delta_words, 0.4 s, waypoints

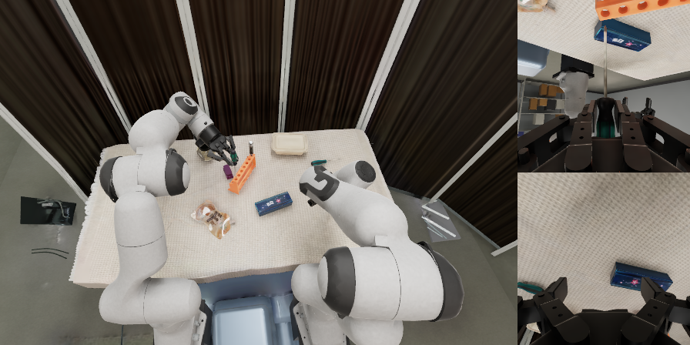R 228 977 560, -22 93 29, -80 0 -61, 85. L -111 919 695, 67 45 -59, 67 0 75, 21. Camera 1158, 0 82 57, 100 1 0

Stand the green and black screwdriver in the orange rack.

R right 0 open 1 L left 4 down 1 away 6 tipnear 1 ccw 1 close 21
